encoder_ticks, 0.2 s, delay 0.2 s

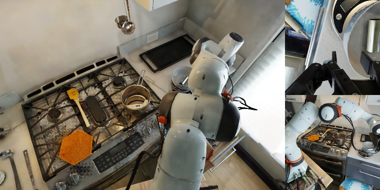R joints -28 49 -18 -70 27 118 0, 613 -462 140, 13 9 -99, 78 60 16, 46. Camera 99 36 903, 53 -12 -84, -22 -97 0
1734,2604,1840,1255,2357,3388,2048,46

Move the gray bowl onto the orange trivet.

1725,2584,1855,1228,2368,3389,2026,46
